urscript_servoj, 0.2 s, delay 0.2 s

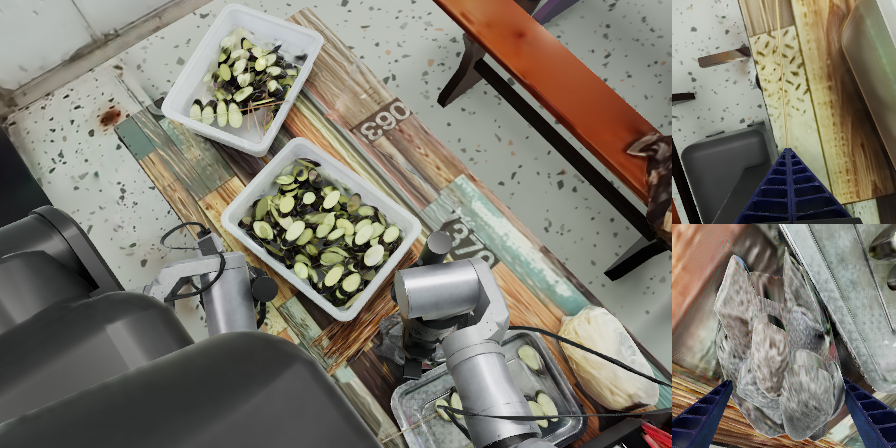R joints -65 -9 73 -54 -61 76 19, 319 -10 19, -6 -12 -99, -73 -68 12, 102. L joints 20 22 -27 -123 -8 92 -18, 127 269 13, 5 31 -95, 98 -18 0, 2. Camera 148 -2 930, 22 26 -94, 77 -63 0
servoj([-1.1406, -0.1526, 1.2774, -0.9504, -1.0624, 1.3308, 0.3266]) # right
rq_move(4) # right
servoj([0.3477, 0.3839, -0.4690, -2.1418, -0.1473, 1.6049, -0.3091]) # left
rq_move(250) # left

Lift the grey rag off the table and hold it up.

servoj([-1.1513, -0.1539, 1.2970, -0.9484, -1.0771, 1.3218, 0.3292]) # right
rq_move(17) # right
servoj([0.3568, 0.4042, -0.4678, -2.1893, -0.1414, 1.6292, -0.3062]) # left
rq_move(255) # left
